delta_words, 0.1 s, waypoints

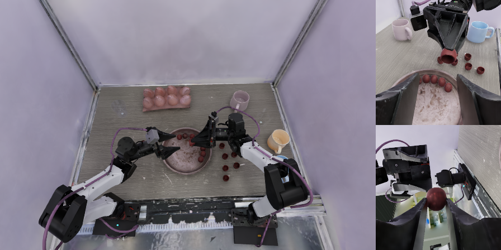R 32 785 378, -98 16 10, 16 99 -4, 28. L -53 768 367, 93 -6 35, 35 -1 -93, 56. Camera 1002, 0 86 50, 100 0 0

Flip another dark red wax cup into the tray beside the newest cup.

R right 15 down 32 near 5 tipnear 7 cw 8 tipright 13 close 6 L left 31 down 37 away 13 tipnear 12 ccw 4 tipleft 12 close 1
